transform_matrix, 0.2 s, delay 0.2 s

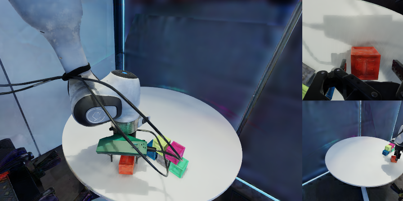R 431 -162 50, -1 -1 -100, -59 81 0, 88. Camera 189 -421 509, 73 50 -47, 60 -79 9
matrix: -0.806 -0.592 -0.008 0.431 -0.592 0.806 -0.005 -0.162 0.010 0.001 -1.000 0.050; gripper: 0.088

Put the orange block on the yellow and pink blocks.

matrix: -0.796 -0.605 -0.003 0.440 -0.605 0.796 0.001 -0.164 0.002 0.003 -1.000 0.031
